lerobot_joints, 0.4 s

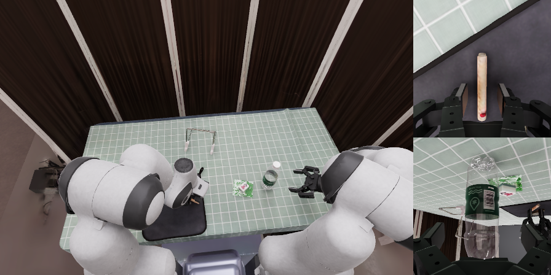R joints -13 3 -35 -152 59 107 -20, 338 -355 146, 38 78 -50, -90 44 1, 85. L joints -4 5 -19 -165 8 169 41, 313 104 32, 0 0 -100, -90 44 0, 34. Camera -85 20 1101, 57 0 -82, -2 -100 -2
{"right_j1.pos": -13.1, "right_j2.pos": 3.1, "right_j3.pos": -34.7, "right_j4.pos": -151.7, "right_j5.pos": 58.8, "right_j6.pos": 106.9, "right_j7.pos": -20.4, "right_grip.pos": 100, "left_j1.pos": -3.5, "left_j2.pos": 4.8, "left_j3.pos": -19.1, "left_j4.pos": -164.9, "left_j5.pos": 7.8, "left_j6.pos": 169.2, "left_j7.pos": 40.5, "left_grip.pos": 40}

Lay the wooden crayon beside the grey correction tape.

{"right_j1.pos": -13.1, "right_j2.pos": 3.1, "right_j3.pos": -34.7, "right_j4.pos": -151.7, "right_j5.pos": 58.8, "right_j6.pos": 106.9, "right_j7.pos": -20.4, "right_grip.pos": 99, "left_j1.pos": -2.8, "left_j2.pos": -3.2, "left_j3.pos": -23.0, "left_j4.pos": -165.6, "left_j5.pos": -4.4, "left_j6.pos": 162.6, "left_j7.pos": 48.8, "left_grip.pos": 88}
